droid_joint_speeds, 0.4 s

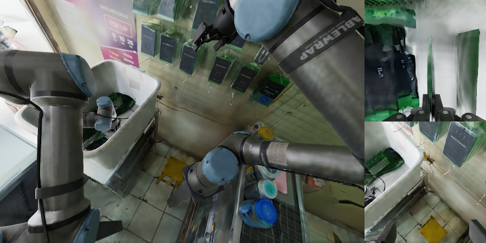R joints -72 -54 -110 -79 84 15, 370 -353 435, 48 3 -88, 2 -100 -2, 88. L joints -100 -151 -101 -20 89 307, 552 65 -263, -1 0 -100, 67 -74 0, 9. Camera -59 -40 663, 49 -36 -80, -37 -91 19

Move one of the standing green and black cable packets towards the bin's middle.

[0.00, 0.00, 0.00, 0.00, 0.00, 0.00, 0.00, 0.00, 0.12, -0.03, -0.09, 0.00, 0.00, 1.00]
